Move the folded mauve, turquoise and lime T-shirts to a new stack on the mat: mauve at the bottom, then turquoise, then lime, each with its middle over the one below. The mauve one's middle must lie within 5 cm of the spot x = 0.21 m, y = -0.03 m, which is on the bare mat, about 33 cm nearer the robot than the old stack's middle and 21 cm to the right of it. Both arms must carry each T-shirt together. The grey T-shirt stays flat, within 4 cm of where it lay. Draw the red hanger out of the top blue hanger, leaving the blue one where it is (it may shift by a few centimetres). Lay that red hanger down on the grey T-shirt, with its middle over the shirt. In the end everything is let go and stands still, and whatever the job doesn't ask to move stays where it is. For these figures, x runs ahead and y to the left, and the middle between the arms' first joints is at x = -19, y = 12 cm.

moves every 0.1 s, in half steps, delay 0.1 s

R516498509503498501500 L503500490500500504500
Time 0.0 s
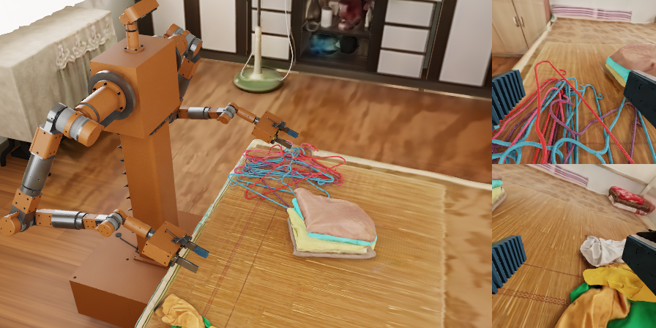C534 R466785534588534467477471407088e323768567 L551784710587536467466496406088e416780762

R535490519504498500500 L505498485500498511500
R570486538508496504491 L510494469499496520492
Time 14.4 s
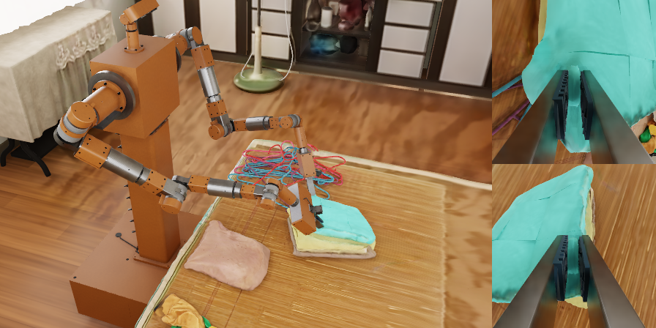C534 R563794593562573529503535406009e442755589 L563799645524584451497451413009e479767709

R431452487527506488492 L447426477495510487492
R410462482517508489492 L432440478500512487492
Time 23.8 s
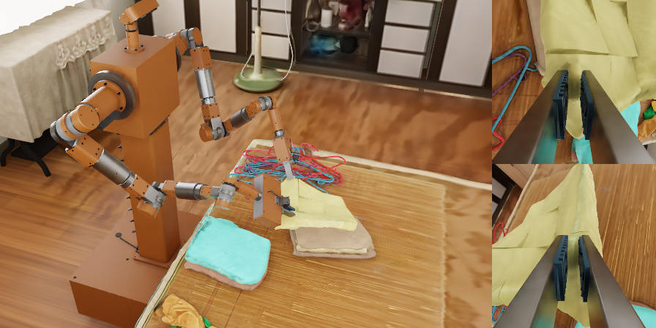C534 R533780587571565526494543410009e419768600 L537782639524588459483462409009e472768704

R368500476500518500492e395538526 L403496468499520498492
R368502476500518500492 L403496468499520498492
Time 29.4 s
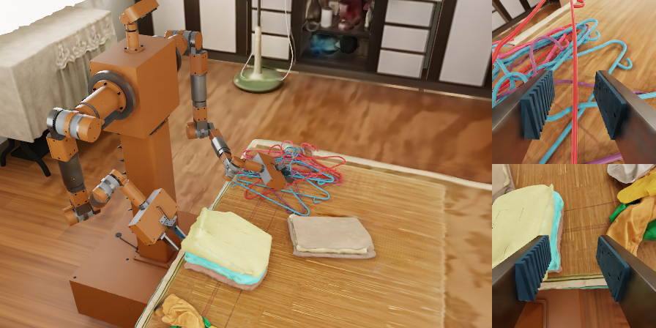C534 R447783553557581490460517410041e365780596 L551818690574555540535521409034e460780729

L534536517
L522532513
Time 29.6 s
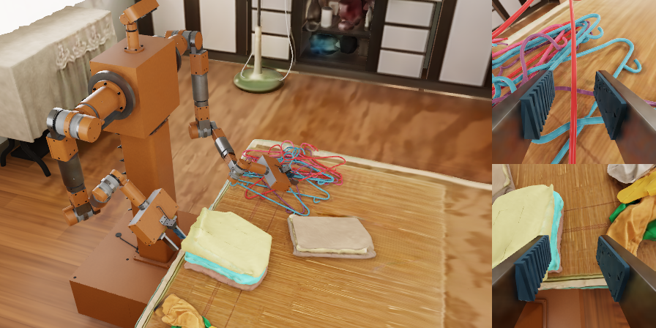C534 R447783553557581490460517410041e365780596 L554821691573554541535521409034e461780730

L514524508498502501466
L508514505498500501466
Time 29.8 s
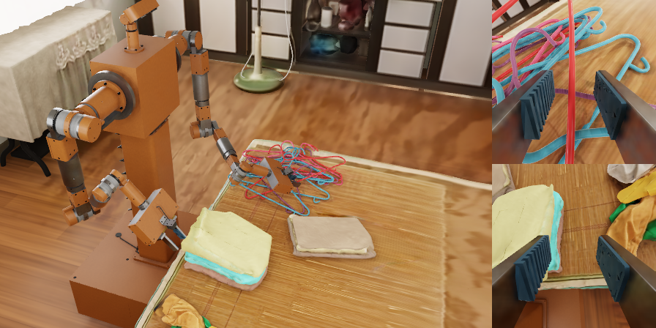C534 R447783553557581490460517410041e365780596 L555824692574555540534521408024e462780730

L503506503500500500476
L500502500503500501489
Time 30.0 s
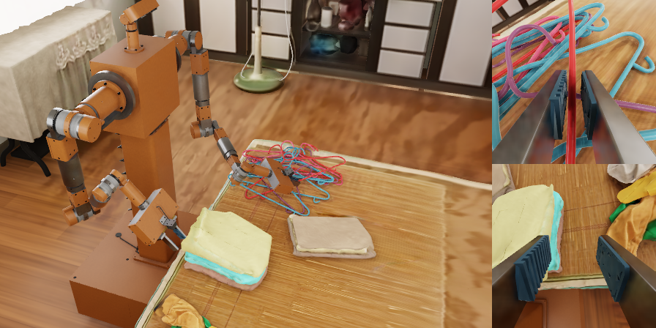C534 R447783553557581490460517410041e365780596 L555825693573555540534521408005e463780731

hold
hold
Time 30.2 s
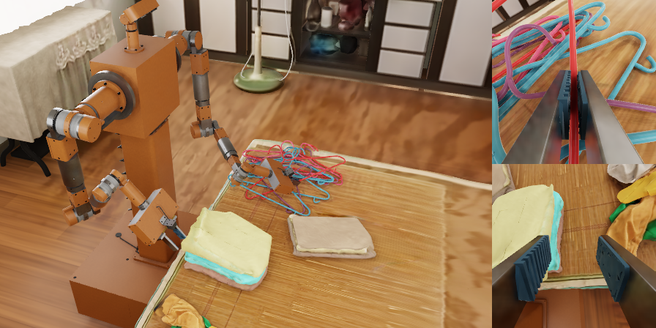C534 R447783553557581490460517410041e365780596 L556825693573555540535521409005e463780731

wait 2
L501496504501500497496
L504490505505500496496
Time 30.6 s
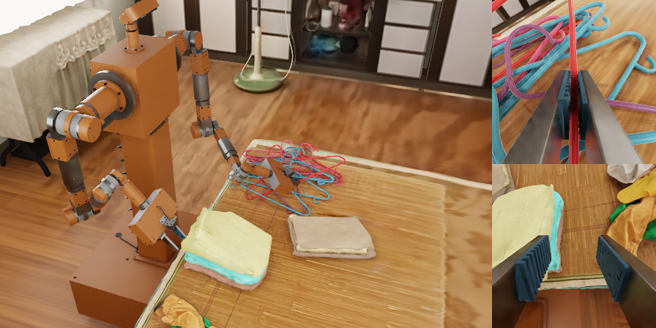C534 R447783553557581490460517410041e365780596 L556825693574554540535521409005e463780731

L509480512512500491496
L513470517517500487496
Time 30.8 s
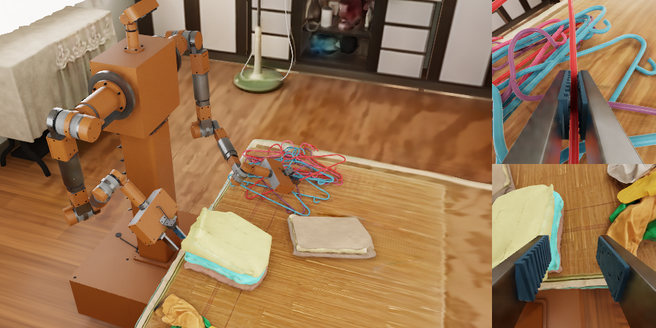C534 R447783553557581490460517410041e365780596 L556823694575550543535524409005e463779731

L516464522519500487496
L520460525518500485496
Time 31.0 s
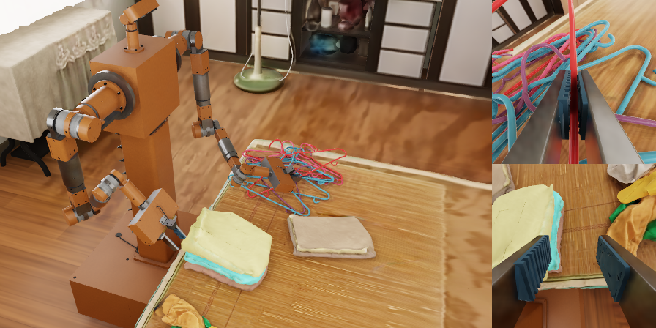C534 R447783553557581490460517410041e365780596 L558819696578543546537528411004e465779731

L522452524510502492496
L520446518
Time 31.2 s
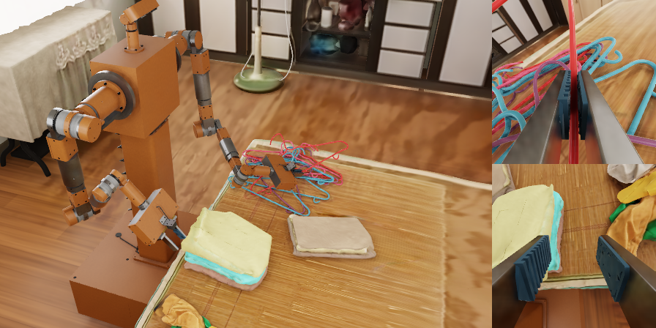C534 R447783553557581490460517410041e365780596 L560814699579539547537531412004e466779733

L516438509493502509496
L513434501484504514496
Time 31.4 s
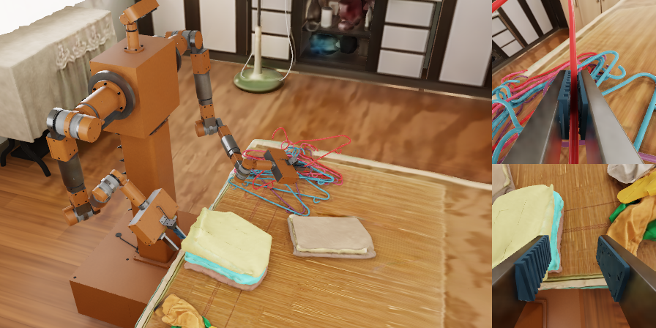C534 R447783553557581490460517410041e365780596 L562808700578542546535530411004e468779735

L510448498484502510496
L506468498490500508496
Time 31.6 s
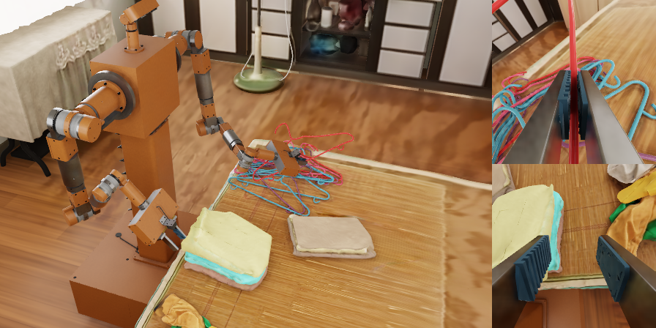C534 R447783553557581490460517410041e365780596 L563801700577548542533526409004e469778736

L504484499495500504496
L502496499
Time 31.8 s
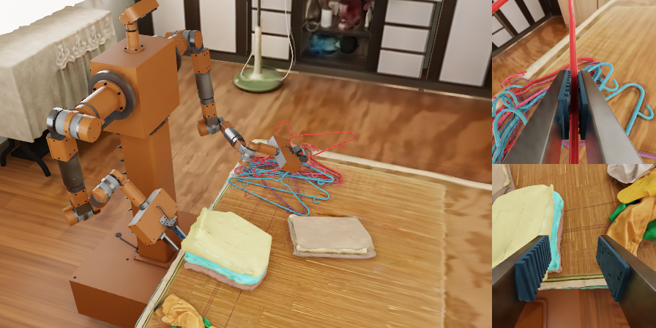C534 R447783553557581490460517410041e365780596 L564799700576550541533525409004e470778736

hold
hold
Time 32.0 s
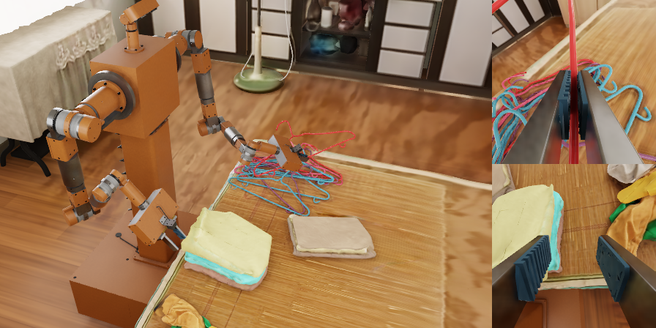C534 R447783553557581490460517410041e365780596 L564799700576550541533525409004e470778736

hold
L501498480497506503496
L504498458495512504496
L506496419490522508496
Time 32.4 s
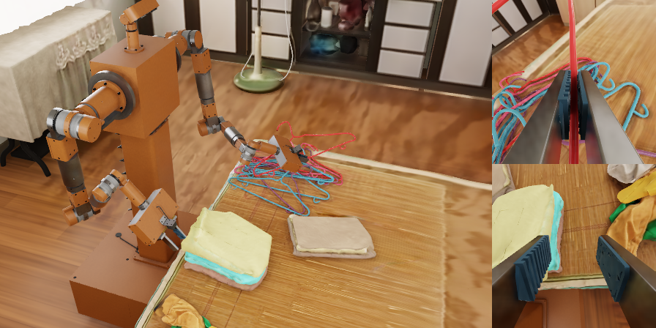C534 R447783553557581490460517410041e365780596 L564799696577552538529524407004e470778734

L509494386486532514496
L513492367482536515496
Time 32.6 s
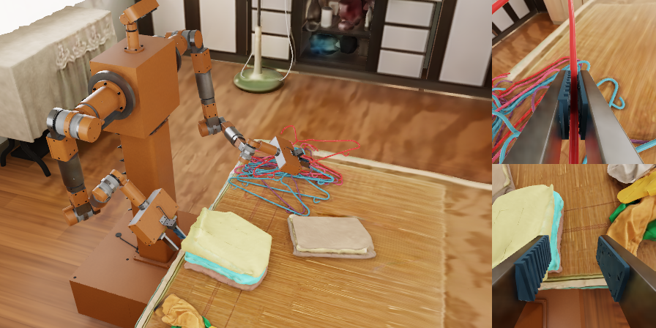C534 R447783553557581490460517410041e365780596 L565799684578558525516520403004e472777732

L513492363480538516496
L513500363483534513496
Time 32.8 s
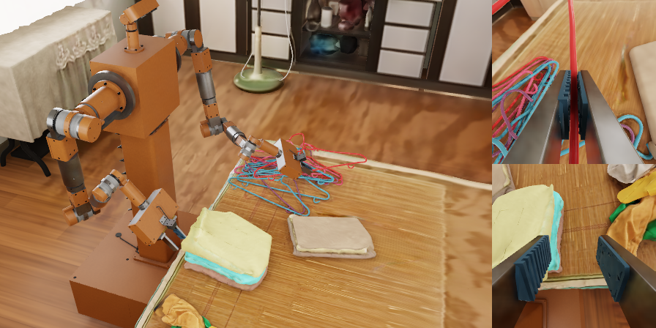C534 R447783553557581490460517410041e365780596 L566799669576564509501513401004e475775727

L512510365487530511496e515480443
L512524370492526507496e511478438
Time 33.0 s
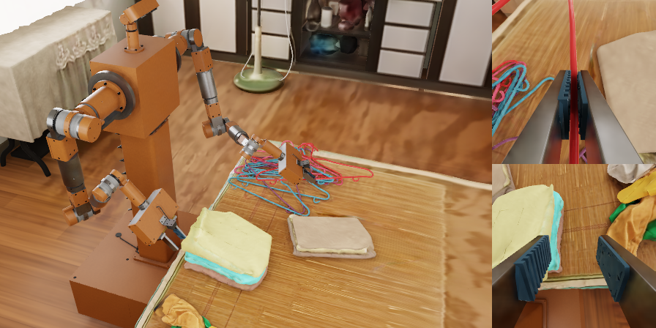C534 R447783553557581490460517410041e365780596 L568801650574568495486508401004e477772720

L510536371494522507496
L511542368494522507496
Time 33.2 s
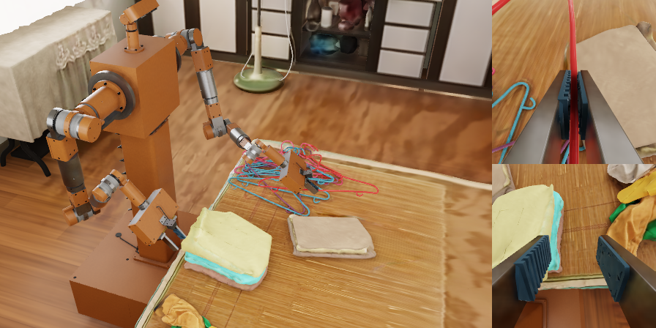C534 R447783553557581490460517410041e365780596 L569805640572569489480506402004e479770715

L513540367493522505496
L509540386495520504496
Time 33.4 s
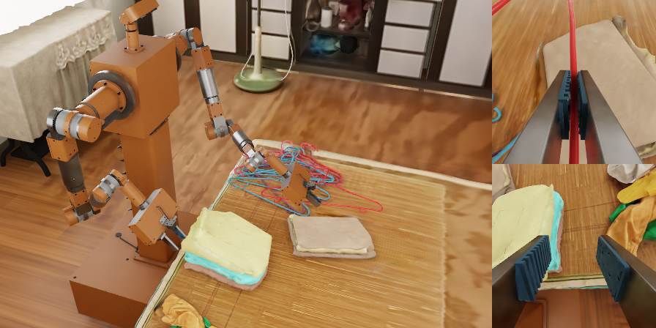C534 R447783553557581490460517410041e365780596 L570810626569570481471502404004e481766708

L509540397495518504496
L507542431497510503496
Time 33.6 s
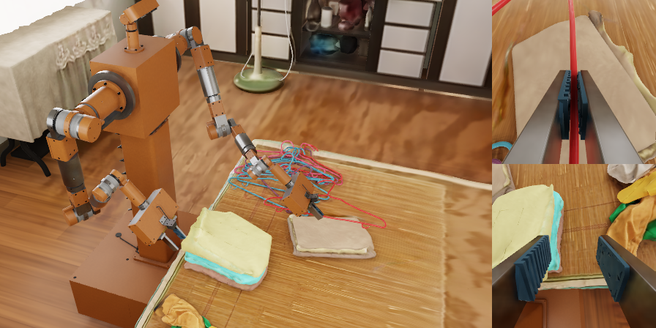C534 R447783553557581490460517410041e365780596 L571815614566571475464500407004e483761702

L505542462
L502544476
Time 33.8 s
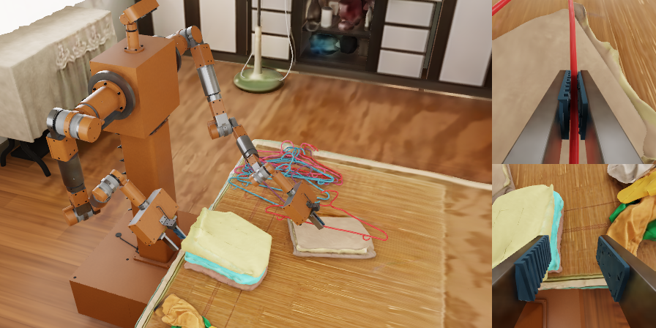C534 R447783553557581490460517410041e365780596 L571821609565571474463499407004e485757697

L500542483
L500530489
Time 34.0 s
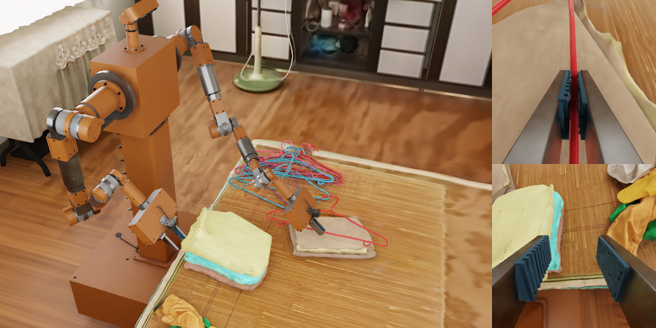C534 R447783553557581490460517410041e365780596 L571825608565571474464499407004e485755694

L502518493
L501508497
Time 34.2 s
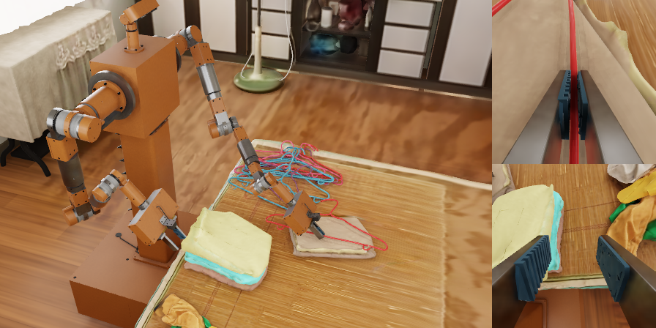C534 R447783553557581490460517410041e365780596 L571826607565571474464499407004e485755693

hold
hold
